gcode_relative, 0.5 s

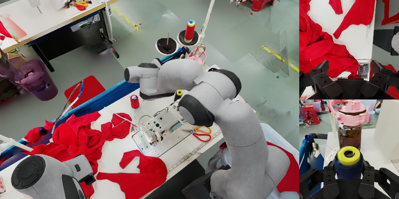R 637 -418 97, -11 -85 -51, -99 13 -1, 45. L 324 265 297, -3 1 -100, -100 0 3, 85. Camera 143 91 1037, 40 -28 -88, -57 -82 0

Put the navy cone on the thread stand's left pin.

T1 G91 G1 X0.3 Y-0.1 Z0.6 A0.0 B0.0 C0.0 S4.9
